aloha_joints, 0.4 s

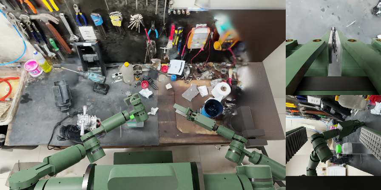R joints 96 -37 43 127 35 -9 -95, 377 -180 302, 54 81 -21, 0 -26 -97, 85. L joints -119 -121 146 -41 18 80 -92, 548 89 21, 40 18 -90, 46 -89 3, 5. Camera 69 -7 1296, 36 0 -93, -2 -100 -1
[-2.080, -2.120, 2.553, -0.712, 0.309, 1.396, -1.609, 0.05, 1.672, -0.638, 0.748, 2.217, 0.604, -0.160, -1.651, 1.00]

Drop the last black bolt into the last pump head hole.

[-2.078, -2.118, 2.554, -0.738, 0.308, 1.420, -1.600, 0.00, 1.672, -0.638, 0.748, 2.217, 0.604, -0.160, -1.651, 1.00]
